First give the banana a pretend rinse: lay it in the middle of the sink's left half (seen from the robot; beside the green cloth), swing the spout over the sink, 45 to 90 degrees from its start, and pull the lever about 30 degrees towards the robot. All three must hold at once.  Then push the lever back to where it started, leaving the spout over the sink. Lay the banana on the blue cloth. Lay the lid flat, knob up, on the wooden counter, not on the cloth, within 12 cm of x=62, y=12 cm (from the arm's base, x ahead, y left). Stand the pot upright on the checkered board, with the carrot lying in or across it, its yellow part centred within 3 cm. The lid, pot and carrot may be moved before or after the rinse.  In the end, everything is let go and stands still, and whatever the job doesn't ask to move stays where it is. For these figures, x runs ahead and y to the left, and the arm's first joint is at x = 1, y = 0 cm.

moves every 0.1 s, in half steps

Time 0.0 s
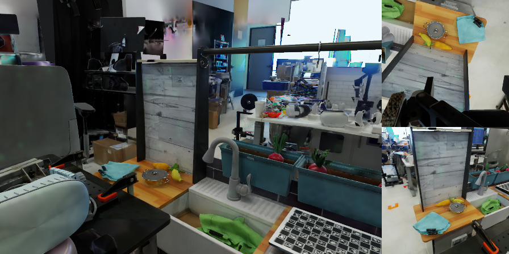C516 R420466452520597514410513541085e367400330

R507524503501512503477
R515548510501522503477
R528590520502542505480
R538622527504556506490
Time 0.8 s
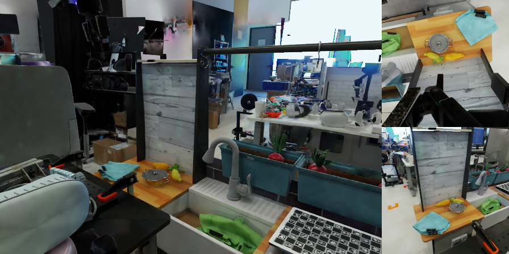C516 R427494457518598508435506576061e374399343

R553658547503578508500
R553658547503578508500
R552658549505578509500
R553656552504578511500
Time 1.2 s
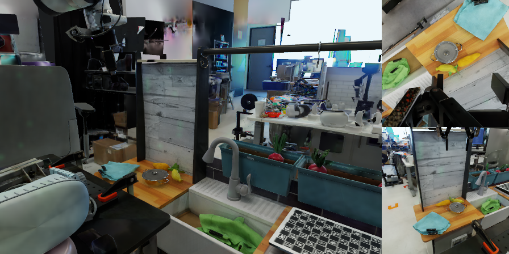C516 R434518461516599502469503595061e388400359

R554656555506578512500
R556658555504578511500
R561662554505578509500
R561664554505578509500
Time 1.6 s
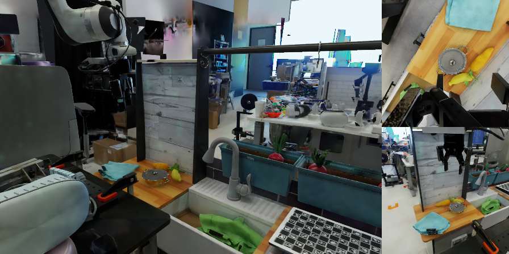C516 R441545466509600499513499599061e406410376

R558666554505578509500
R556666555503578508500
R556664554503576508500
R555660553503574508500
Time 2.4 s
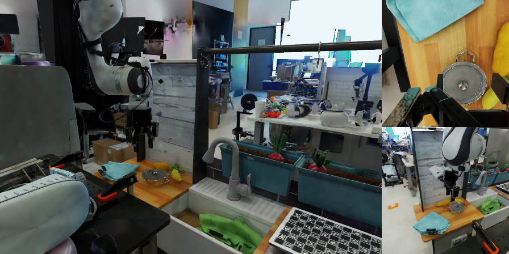C516 R453586473499600499570501572061e423437398

R510508520503512499500
R507494519501508498500
R505492513501506498500
R504494511
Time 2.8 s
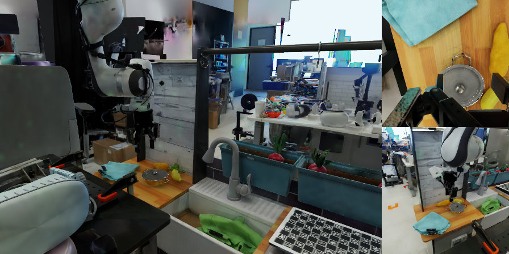C516 R454587474499600500572501570061e423439399

R502496505
hold
hold
R502500496
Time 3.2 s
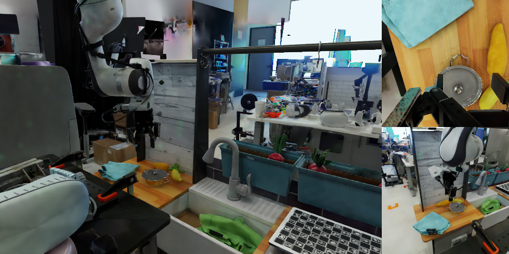C516 R454587475500600500573500569061e423439399

R500500496
hold
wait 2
R502520505492502494500
R507542514484502488500
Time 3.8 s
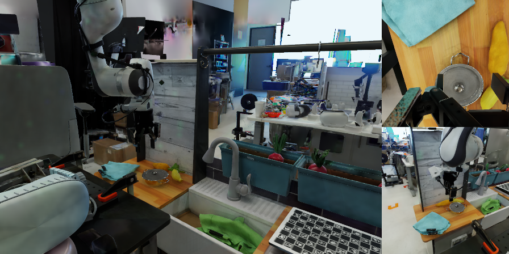C516 R455587475500600499573500568061e422439399

R507580519481504484500
R506614520482502482500
R508624511487500485500
R515620501494498490500
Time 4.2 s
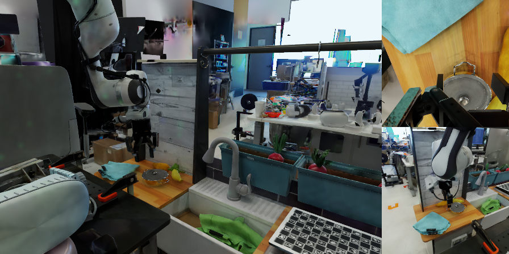C516 R453600475506599489575503566061e417449408

R520596496498498495500
R522570500
R519544502504498495500
R512528503504496495500
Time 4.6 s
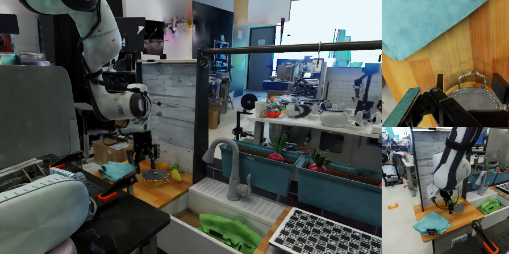C516 R454610473507599487575503566061e418457411

R508518506504496495500
R508512506504496495500
R507510508504498495500
R507508508504498497500
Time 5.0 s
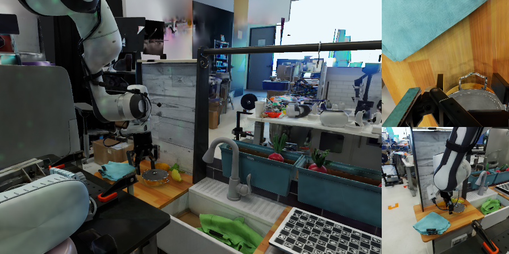C516 R454611473507599487575503566061e418458411

R505510507504496497500
R506510505504496497500
R505510504
R504508502
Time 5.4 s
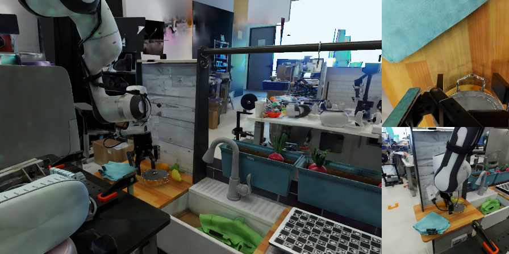C516 R455612474509599488574501567061e418459412

R504504502
hold
hold
hold
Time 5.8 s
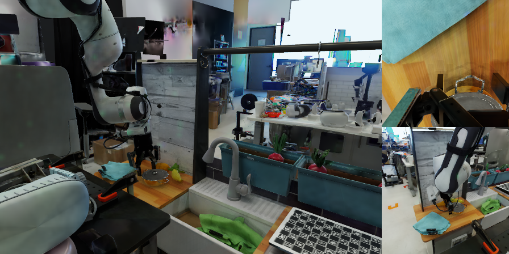C516 R455612474509599489574501567061e418459412

hold
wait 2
R496498500
R496498500
R496498500
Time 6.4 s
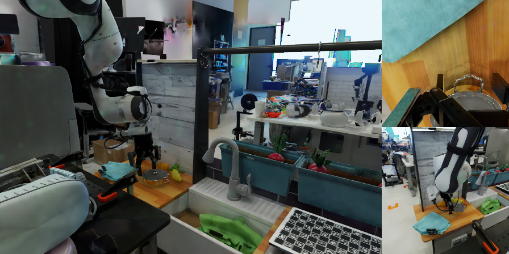C516 R455612474509599489574501567062e418459412

hold
hold
hold
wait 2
R499498497500500500460
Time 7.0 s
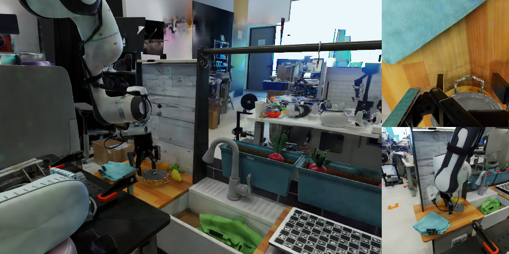C516 R455612474509599489574501567060e418459412

R499498497500500500460
R499498497500500500460
R499498497500500500460
R499498497500500500460
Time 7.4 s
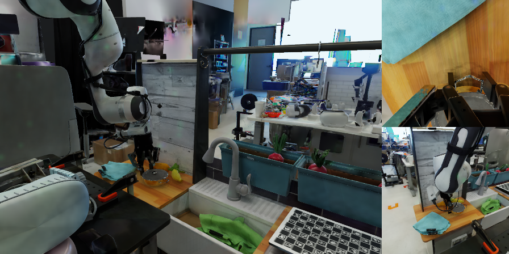C516 R455612474509599489574501567037e418459411

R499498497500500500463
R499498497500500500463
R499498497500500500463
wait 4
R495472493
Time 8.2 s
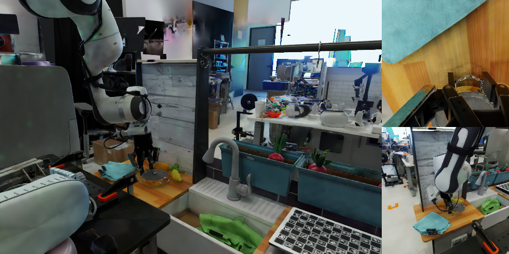C516 R455612474509599489574501567037e418458411

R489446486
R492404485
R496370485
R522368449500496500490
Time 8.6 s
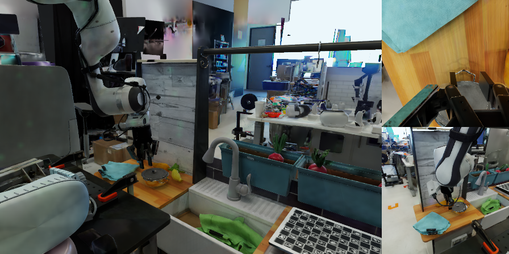C516 R455601474510599491574499567027e418450408

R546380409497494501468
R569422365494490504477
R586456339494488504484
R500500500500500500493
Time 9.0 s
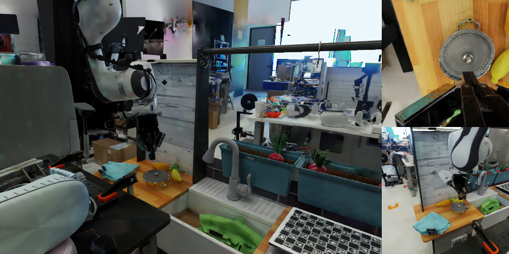C516 R464589459509599489573501568000e420437400

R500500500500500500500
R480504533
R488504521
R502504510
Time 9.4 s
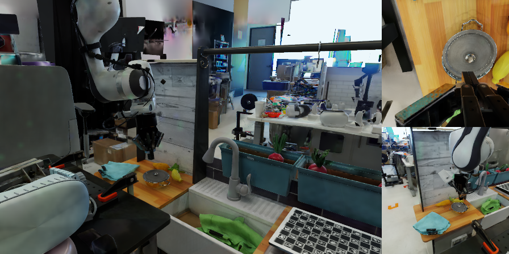C516 R463588459509599490572501570000e419436399

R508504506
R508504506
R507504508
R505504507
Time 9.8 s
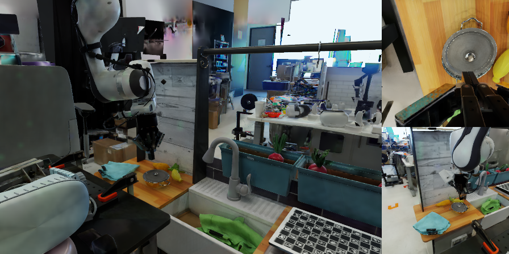C516 R463588458509599490573501569000e419436399

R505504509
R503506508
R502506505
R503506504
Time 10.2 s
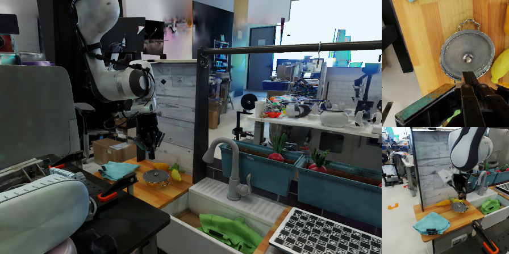C516 R463588459509599489573500568000e418436400

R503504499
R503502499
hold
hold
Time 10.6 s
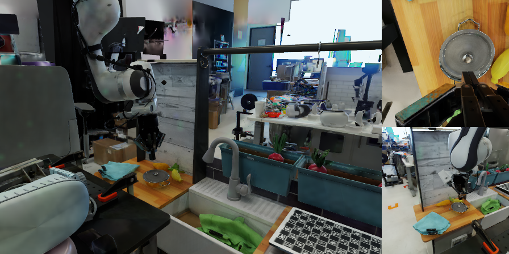C516 R464589459509599489573501568000e419437401

hold
hold
R500502504503492504540
R502504510505484507540
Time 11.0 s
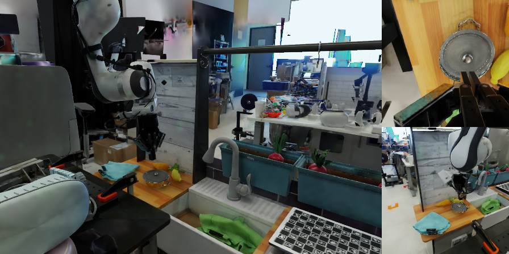C516 R464589460509599489571501570008e419437400

R507510517510472511540
R515514525515462516537
R520542527516462517528
R522568528518466518520
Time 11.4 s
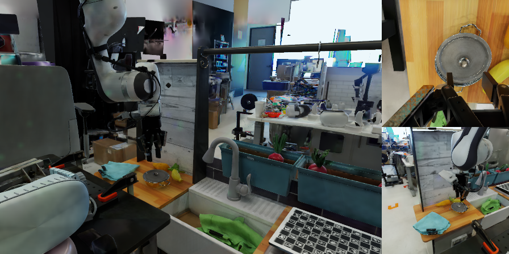C516 R465591461504600493558503582044e424440398

R516584521515478511511
R511590519512488508500
R501576516510496503500
R494558517508498502500
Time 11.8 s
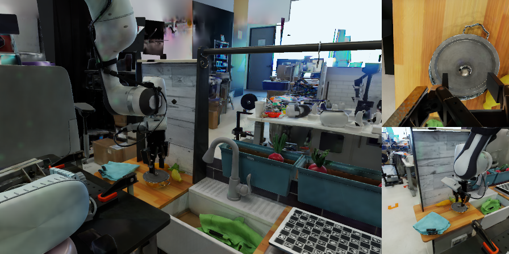C516 R467603461500600496552503586050e431448399

R492536516507500499500
R494522513507500499500
R496510513507500499500
R498504513505500498500
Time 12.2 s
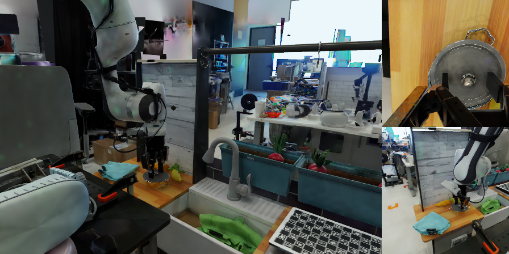C516 R466607461499600497552503586050e431452400

R498502513
R498502513
R497502510
R497502510
R498502508
R499502506
